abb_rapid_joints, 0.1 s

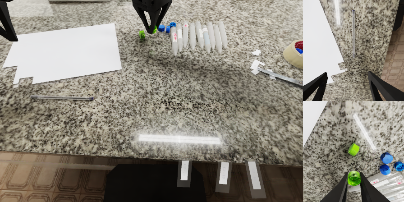R joints -110 8 111 -85 -116 -17 74, 568 25 47, 0 -1 -100, 80 -60 1, 20. L joints 136 -63 -122 121 109 -41 -88, 388 265 119, 1 0 -100, -100 3 -1, 69. Torso joints 100. Base. Camera 220 27 258, 50 0 -87, 1 -100 1
T_ROB_R: MoveAbsJ [-109.8,8.2,111.4,-85.1,-116.2,-16.7,74.4], vmax, fine, tool0;
T_ROB_R: g_MoveTo 20.5;
T_ROB_L: MoveAbsJ [135.7,-63.4,-122.5,120.7,109.0,-40.5,-88.0], vmax, fine, tool0;
T_ROB_L: g_MoveTo 69.2;
Set_torso [100.0];
Set_base [0.0,0.0,0.0];

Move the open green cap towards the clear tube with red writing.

T_ROB_R: MoveAbsJ [-110.8,8.6,110.9,-87.6,-117.3,-19.6,74.1], vmax, fine, tool0;
T_ROB_R: g_MoveTo 0.0;
T_ROB_L: g_MoveTo 69.6;
